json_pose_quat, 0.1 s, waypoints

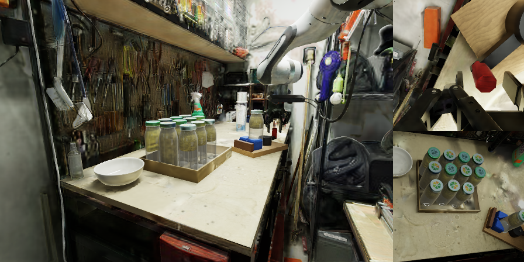R 415 -518 75, 0 -1 -100, 90 43 0, 53. Camera 311 492 262, 46 -87 -19, -88 -47 -1
{"arm": {"position": [0.415, -0.518, 0.075], "rotation": [0.003, 0.535, 0.845, -0.001], "gripper": 0.053}}

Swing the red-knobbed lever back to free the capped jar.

{"arm": {"position": [0.414, -0.516, 0.076], "rotation": [-0.002, 0.536, 0.844, 0.000], "gripper": 0.054}}
